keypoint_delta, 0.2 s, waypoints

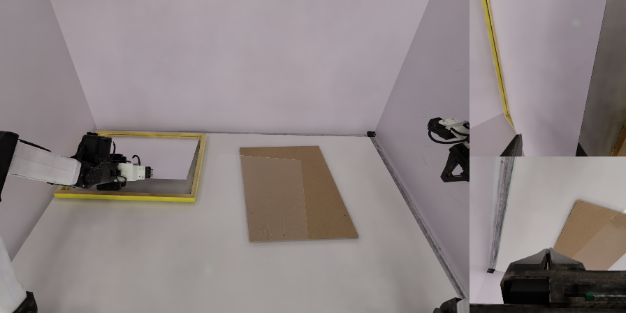R 457 420 430, -12 94 31, -94 -1 -34, 0. L -338 613 635, 1 67 75, -2 75 -67, 40. Camera 688, 1 65 76, 100 -1 0

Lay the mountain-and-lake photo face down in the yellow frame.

R500500500500500500500500500 L501512474502511485503508496
